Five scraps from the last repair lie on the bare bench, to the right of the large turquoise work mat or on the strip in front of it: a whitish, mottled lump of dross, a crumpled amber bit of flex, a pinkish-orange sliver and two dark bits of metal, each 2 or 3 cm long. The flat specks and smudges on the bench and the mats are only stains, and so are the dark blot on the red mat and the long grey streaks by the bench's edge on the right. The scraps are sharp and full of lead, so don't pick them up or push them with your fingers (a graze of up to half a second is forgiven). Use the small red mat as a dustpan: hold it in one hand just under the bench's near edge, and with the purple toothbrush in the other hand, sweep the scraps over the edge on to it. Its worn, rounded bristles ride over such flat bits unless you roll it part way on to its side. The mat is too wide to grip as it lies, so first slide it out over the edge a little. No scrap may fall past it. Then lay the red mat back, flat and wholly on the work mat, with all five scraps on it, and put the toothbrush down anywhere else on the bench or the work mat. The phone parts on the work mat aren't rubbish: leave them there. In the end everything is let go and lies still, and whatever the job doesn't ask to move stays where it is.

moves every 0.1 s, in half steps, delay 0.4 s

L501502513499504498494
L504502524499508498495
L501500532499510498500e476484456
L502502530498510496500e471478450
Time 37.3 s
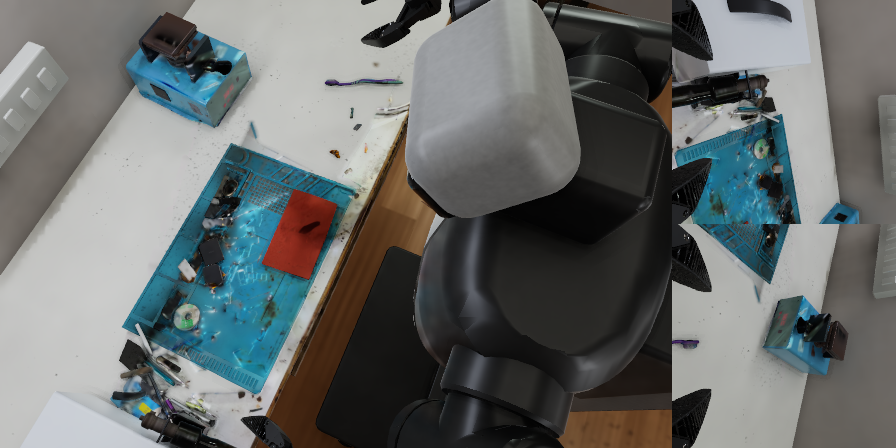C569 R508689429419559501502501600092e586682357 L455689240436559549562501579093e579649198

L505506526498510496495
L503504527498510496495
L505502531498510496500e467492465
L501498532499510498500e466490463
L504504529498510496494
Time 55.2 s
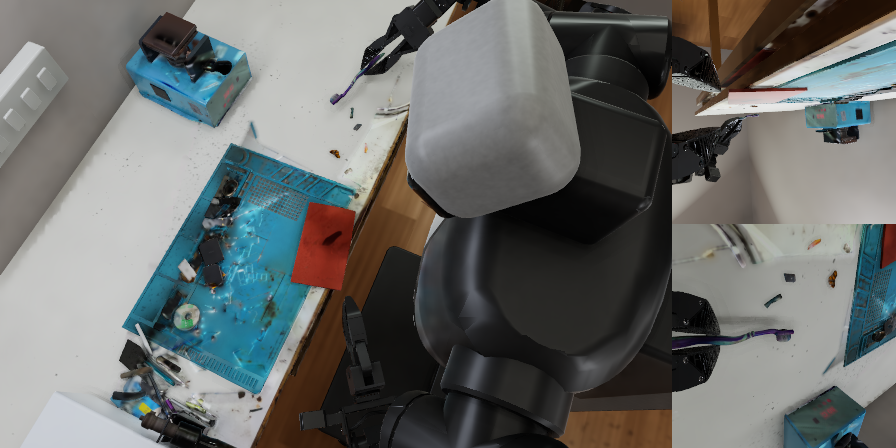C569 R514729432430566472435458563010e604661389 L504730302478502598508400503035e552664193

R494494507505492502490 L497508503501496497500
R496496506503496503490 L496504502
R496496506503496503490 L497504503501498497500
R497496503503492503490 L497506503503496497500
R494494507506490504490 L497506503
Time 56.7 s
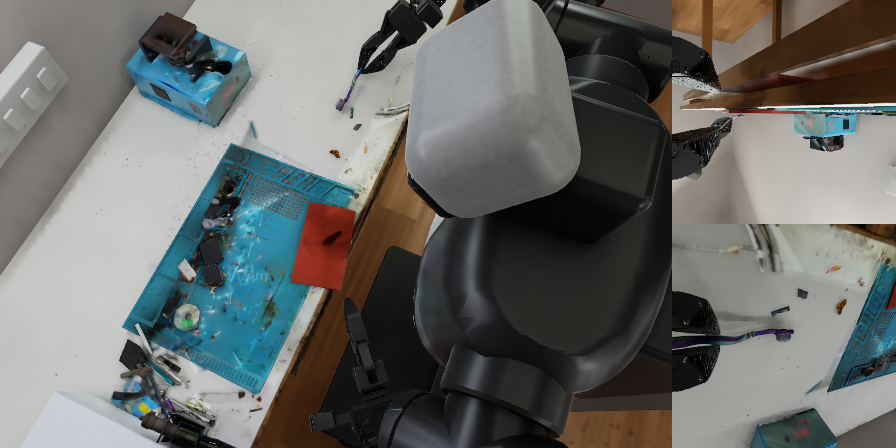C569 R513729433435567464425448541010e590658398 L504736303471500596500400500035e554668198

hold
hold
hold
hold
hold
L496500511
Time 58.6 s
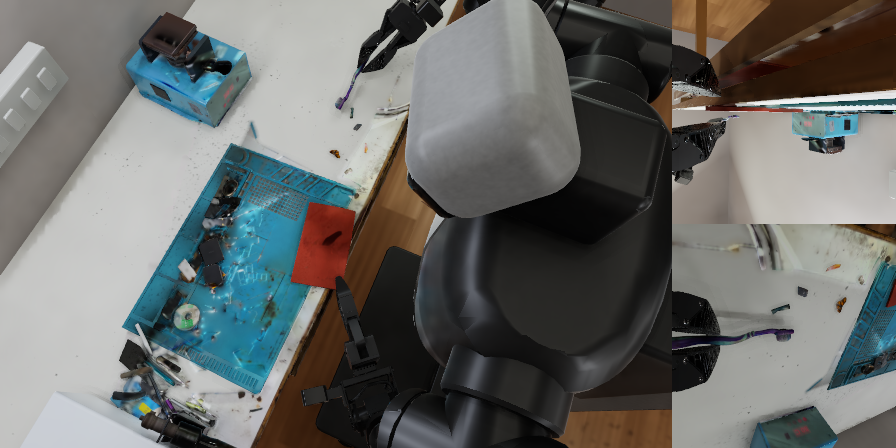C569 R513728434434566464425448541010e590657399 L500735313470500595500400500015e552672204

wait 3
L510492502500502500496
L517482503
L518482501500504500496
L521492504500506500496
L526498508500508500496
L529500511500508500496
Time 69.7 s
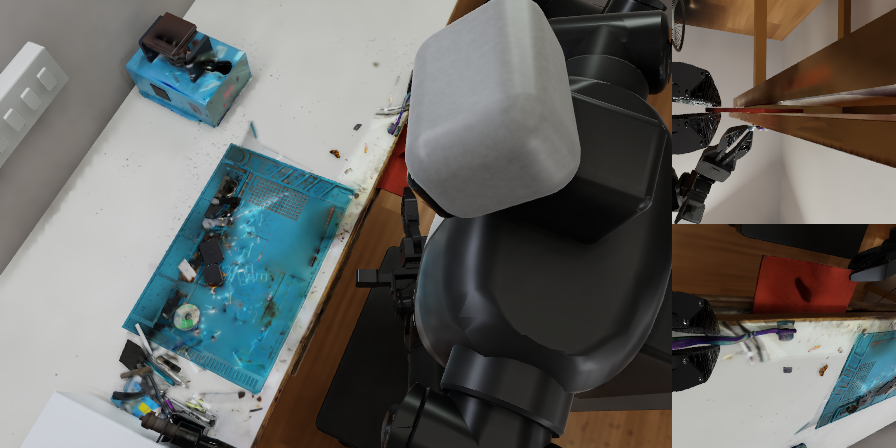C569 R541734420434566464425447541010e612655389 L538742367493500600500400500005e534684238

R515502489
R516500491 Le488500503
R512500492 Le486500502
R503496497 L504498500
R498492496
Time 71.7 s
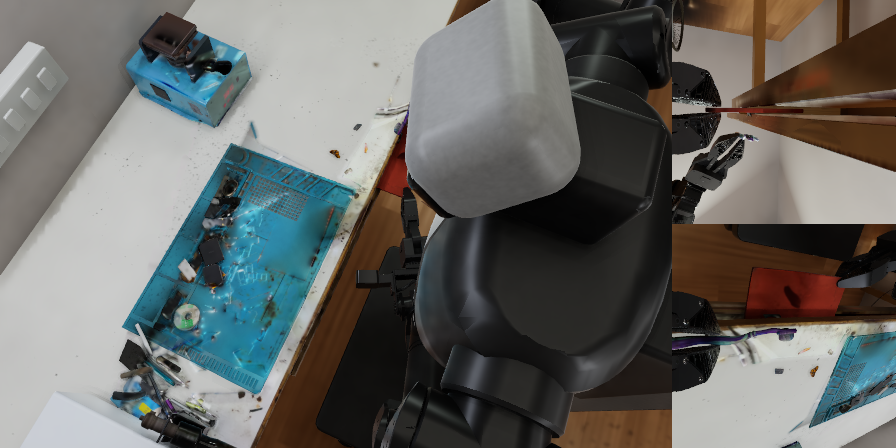C569 R544729418434566464425447541010e619651387 L538743367493501600500400501005e531684239

hold
hold
hold
hold
hold
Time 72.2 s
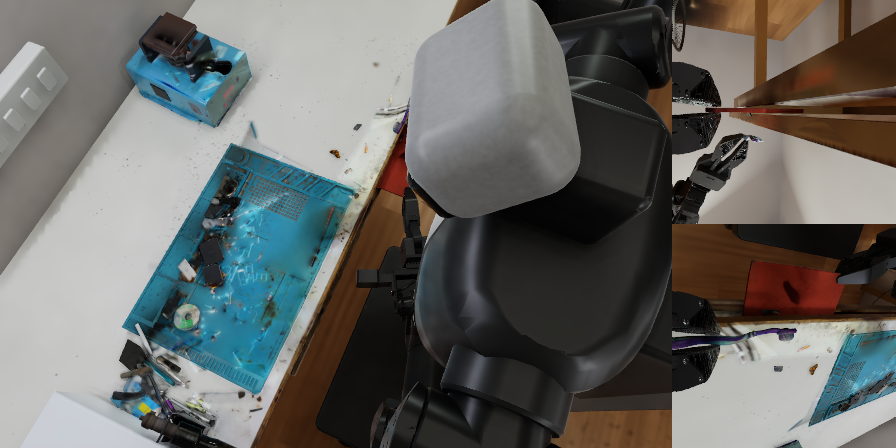C569 R543729418434566464425447540010e619651388 L538742367493500600500400500005e530684239

R488500503
R478500505
R469500505502498499490
R469500503
R470500502
R472500502502498499490
R470500502
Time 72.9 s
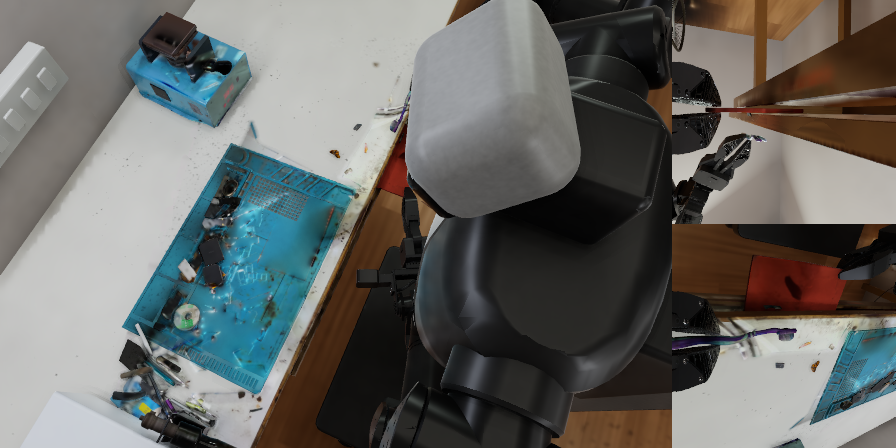C569 R541729419434566464425448540010e618651388 L538742367493500600500400500005e530684239

R469500503
R471500504500496500490
R471500504
R469500505502498499490
R471502504
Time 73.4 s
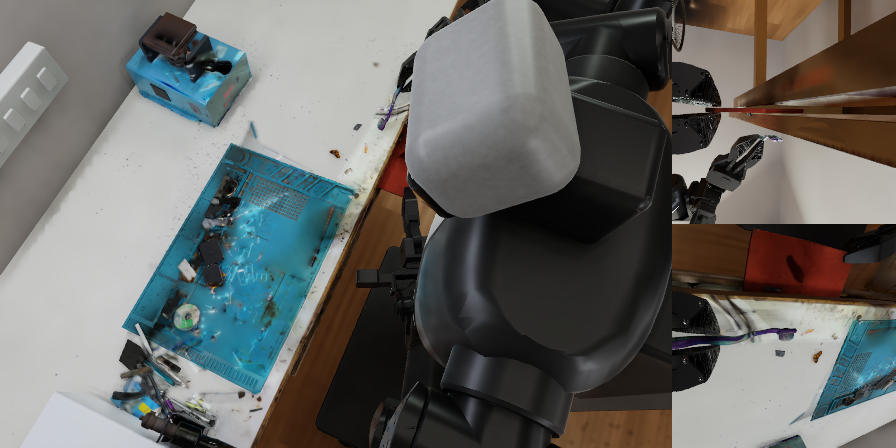C569 R534729420435567464424448539010e615652390 L538742367493500600500400500005e530684239

R470500502
R471500504
R471502504502498499490
R472502506
R472502506
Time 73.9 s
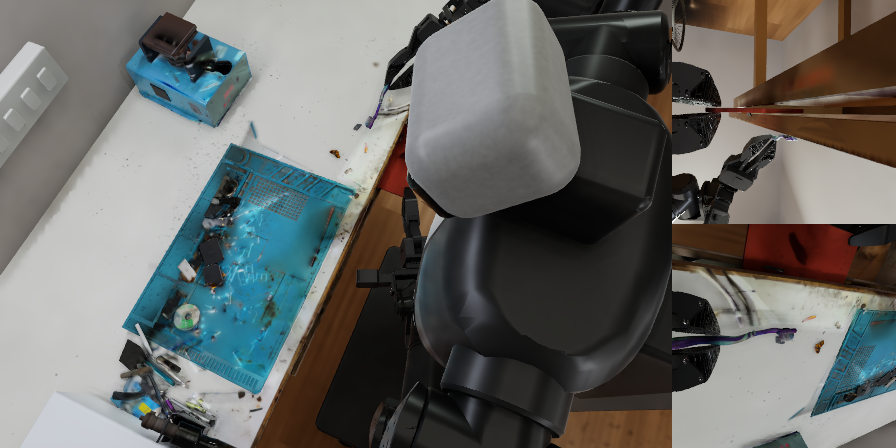C569 R527728422436568464424447537010e611653392 L538742367493500600500400500005e530684239

R472502506502498499490
R474504505
R474506505
R484516503
R491522500
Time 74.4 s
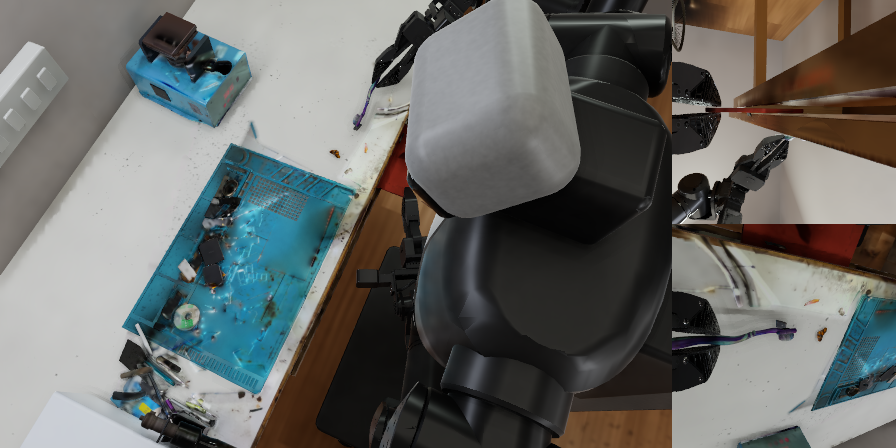C569 R520728423436568464423447536010e607654394 L538742367493500600500400500005e530684239

R497524497
R498520496
R509512491
R520506487
R528506485
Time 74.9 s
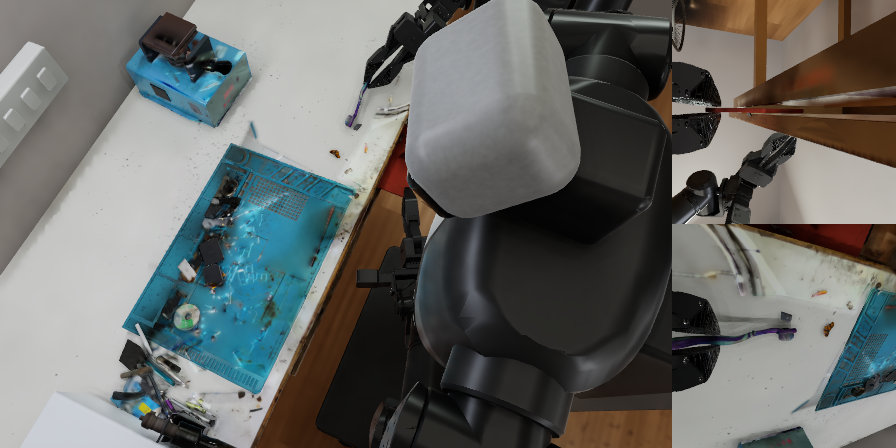C569 R516731424437569464423447535010e602656395 L538742367493500600500400500005e530684239

R528504485
R528504483
R526502484
R526502484
R527502486
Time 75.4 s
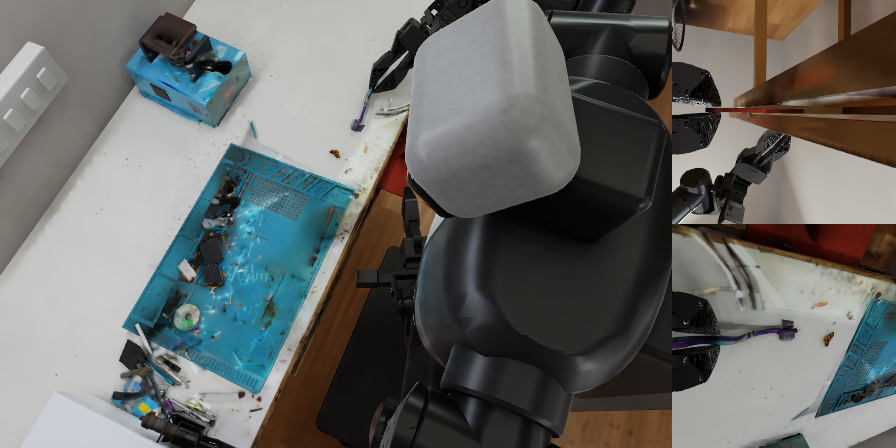C569 R520733423437568464423447535010e604656394 L538742367493500600500400500005e530684239

R527502486
R527502486
R526502484e520506480
R527502486e519506478
R527502486
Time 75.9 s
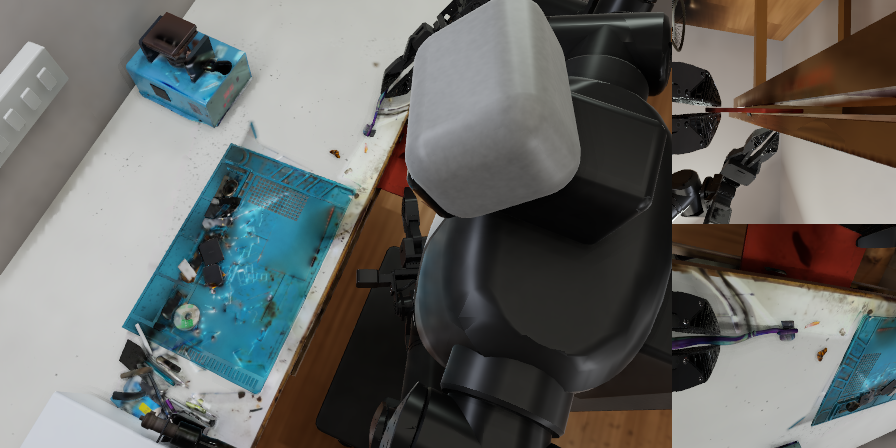C569 R527733419437568464423447535010e610655391 L538742367493500600500400500005e530684239

R527502486
R527502486
R527502486
R516502491
R514502492
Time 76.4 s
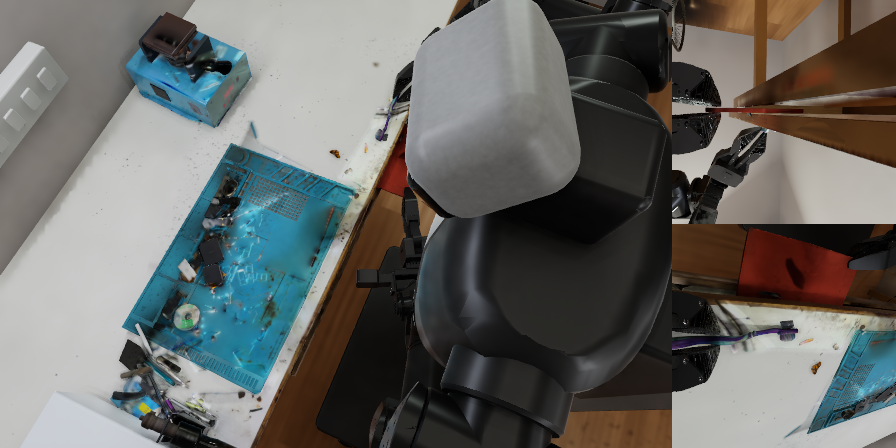C569 R533733416437568464423447535010e614655388 L538742367493500600500400500005e530684239

R517502490
R517502490
R516502491
R514502492
R514502492
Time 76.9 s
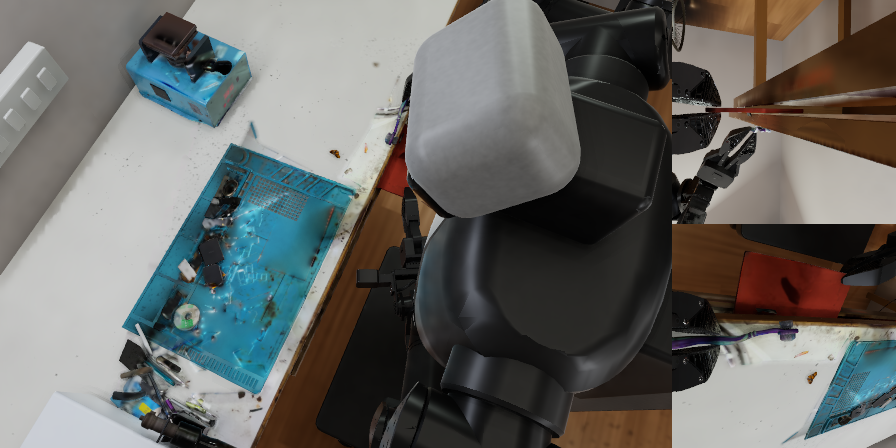C569 R539733414437568464423447535010e618654385 L538742367493500600500400500005e530684239

R509500491
R502492495
R497484497
R491484500
R488486499
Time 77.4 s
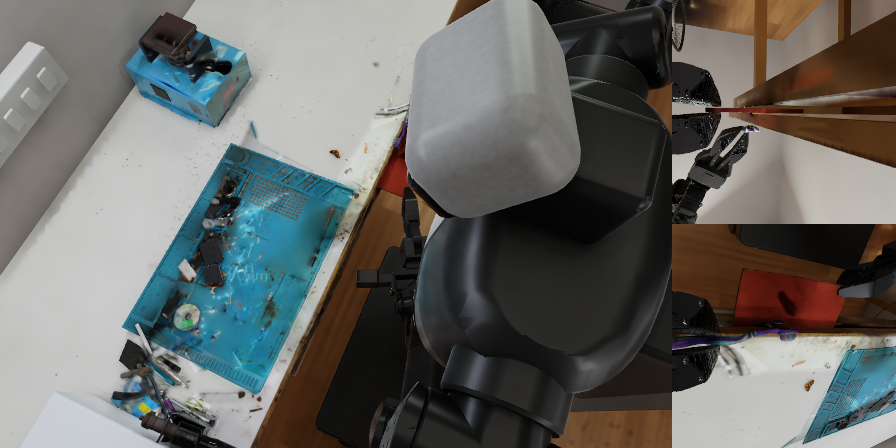C569 R542734412437569464423447535010e620653384 L538742367493500600500400500005e530684239

R486486498
R484486498
R490492498
R497496499
hold
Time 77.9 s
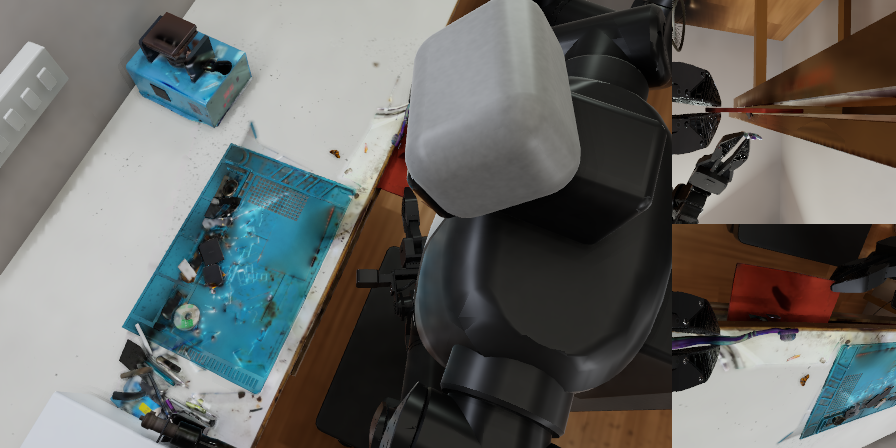C569 R541730412437568464423447535010e622652383 L538742367493500600500400500005e530684239

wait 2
R487500499502500499490
R478500499
R472498497
R472500495502500499490
R471500493
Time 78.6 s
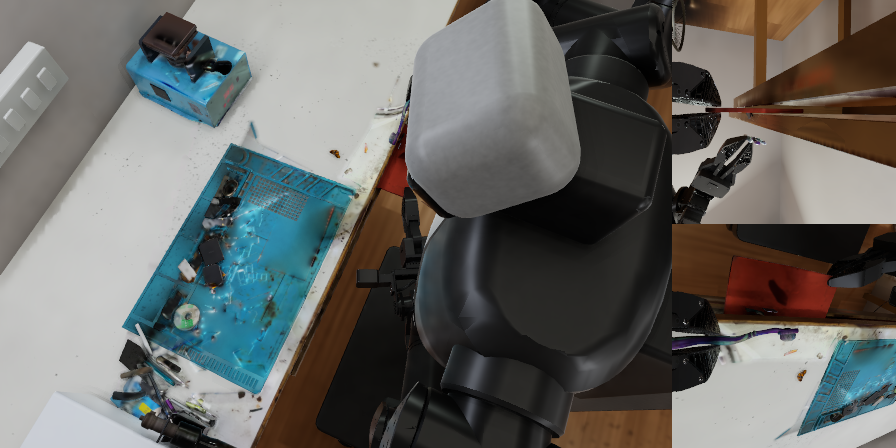C569 R539729412437569464423447535010e622652383 L538742367493500600500400500005e530684239

R471500493
R472502495502500499490
R472502495
R471500493
R471500493502500499490
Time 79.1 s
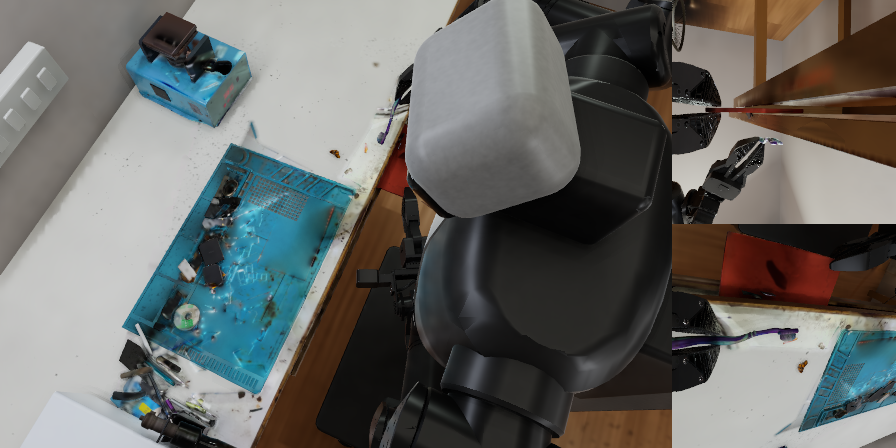C569 R533728412437570465422447535010e621653383 L538742367493500600500400500005e530684239

R471500493
R471500493
R473504494502502499490
R474506496
R483512492
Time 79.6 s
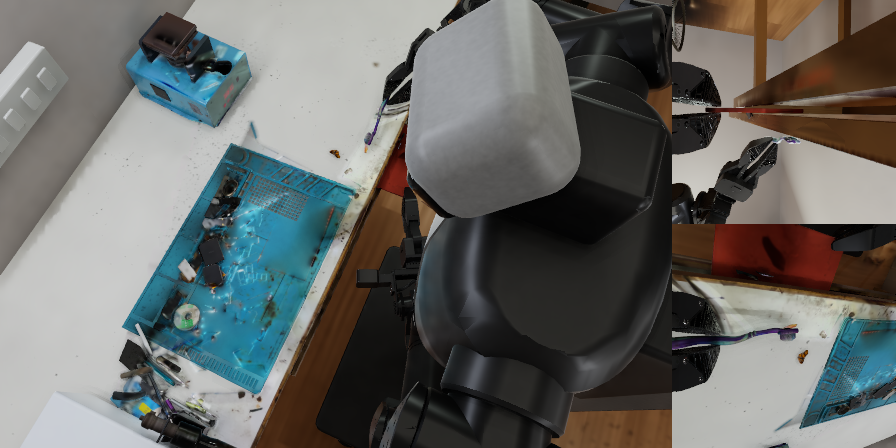C569 R526728411438571467422448534010e619655383 L538742367493500600500400500005e530684239

R491520495
R500524496
R501522497
R510514493
R521506488
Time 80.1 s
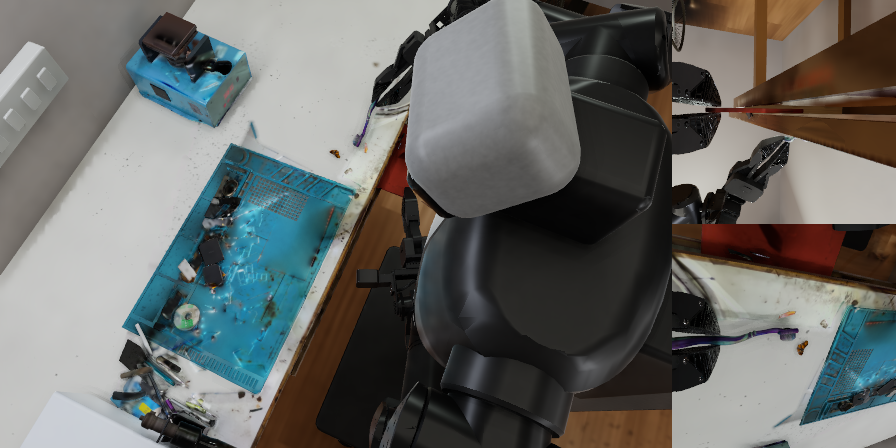C569 R520730411438572468422447534010e618657383 L538742367493500600500400500005e530684239

R528504485
R527502486
R527502486
R527502488
R527502488
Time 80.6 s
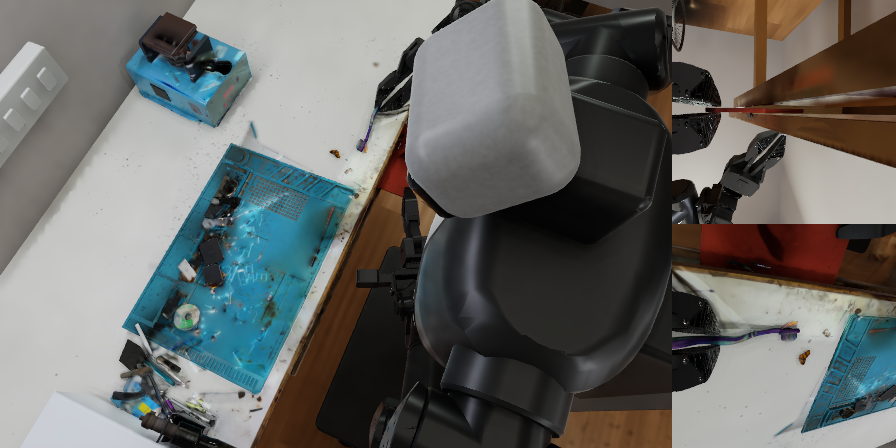C569 R523733410438571468422447534010e618657382 L538742367493500600500400500005e530684239

R527502486
R527502486
R525502487
R516502493
R515502493
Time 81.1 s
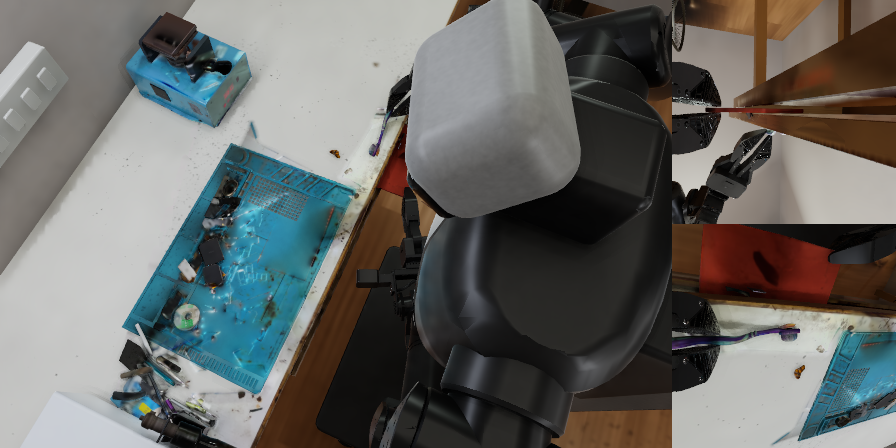C569 R530733407438571468422448534010e622656378 L538742367493500600500400500005e530684239

R517502490
R517502490
R516502491
R516502493
R516502491
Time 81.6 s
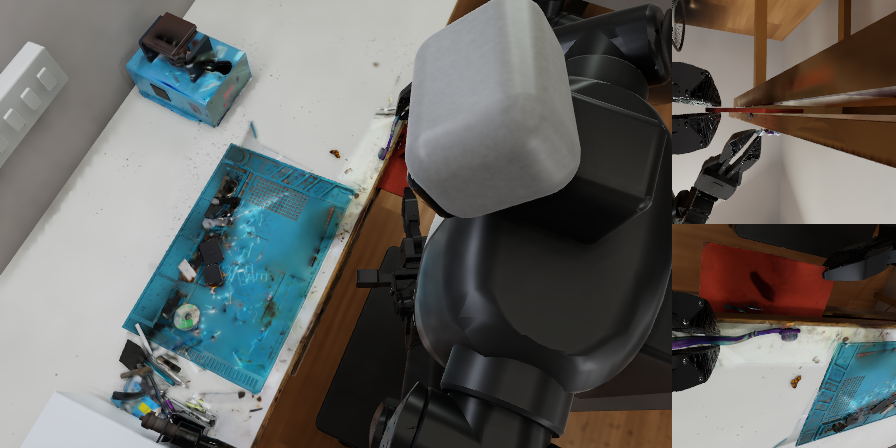C569 R534733404438571468422447534010e625655376 L538742367493500600500400500005e530684239

R512502492
R503492497
R497484499
R490482502
R487486501
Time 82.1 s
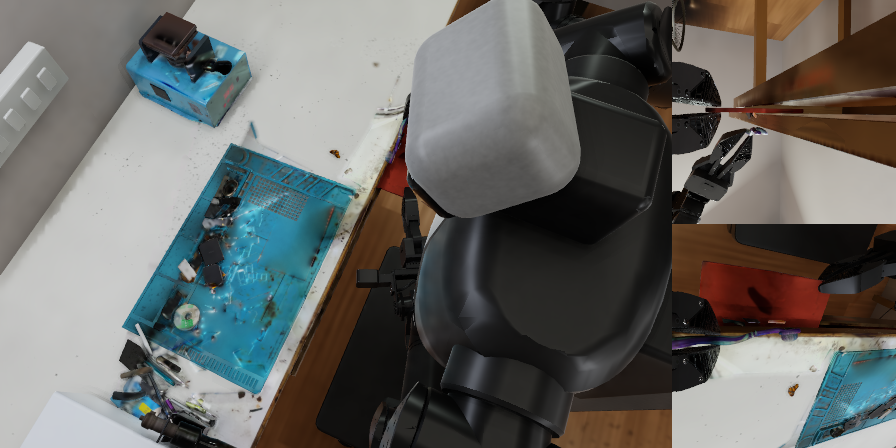C569 R538733403438572468422448534010e627654374 L538742367493500600500400500005e530684239

R486486502e497506497
R486486502
R487490501
R494496501
hold
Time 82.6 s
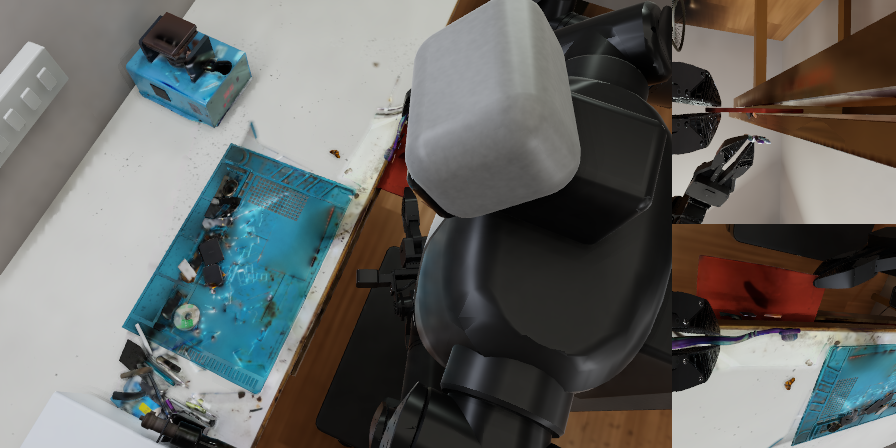C569 R537730403438572468422448534010e628653373 L538742367493500600500400500005e530684239

hold
R487500501 L498500496
R477500504 L496500491
R470498501 L497500488
R470498501 L497500488
R470498501 L500500489
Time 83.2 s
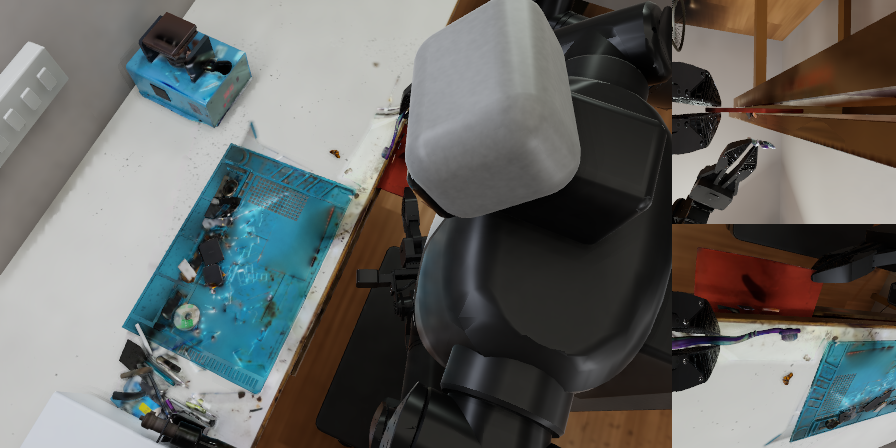C569 R535729403438572468422448534010e627654373 L538742367493500600500400500005e530684239

R470500502502500499490 L500502489
R470500502 L500502491
R471500500 L499502492
R471500500 L499500494
R470500501 L499500494
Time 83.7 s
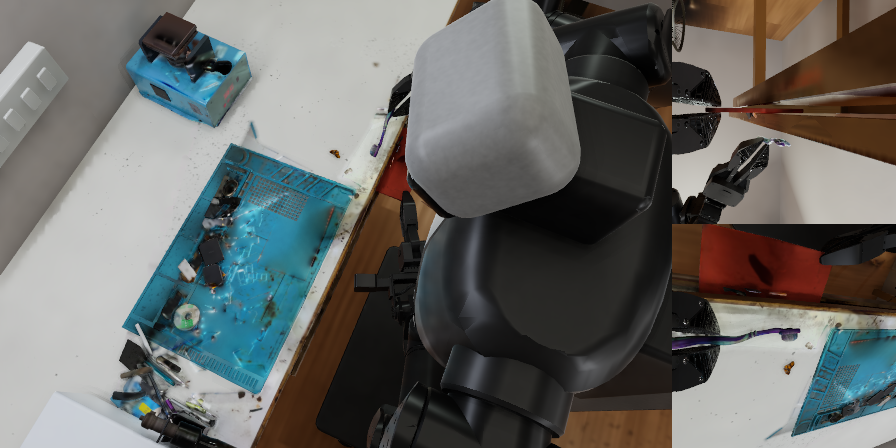C569 R529728404438572469422448535010e625655375 L537742364493500600500400500005e529684236

R470500502 L501500493
R472500502502500499490 L501500493
R473500503 L500500496
R471498500 L500502496
R470500501 L500502496
